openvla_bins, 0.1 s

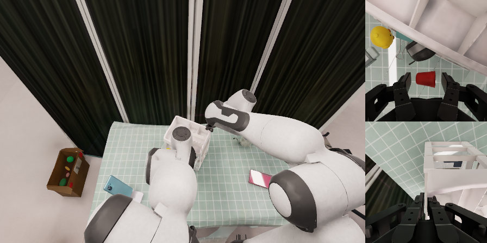R 136 29 1025, -38 40 84, -46 71 -54, 5. L -3 207 998, 0 50 87, 100 -3 1, 51. Camera 1073, 0 -62 -79

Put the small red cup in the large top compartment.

128 128 128 128 128 128 0 128 128 128 128 128 128 154
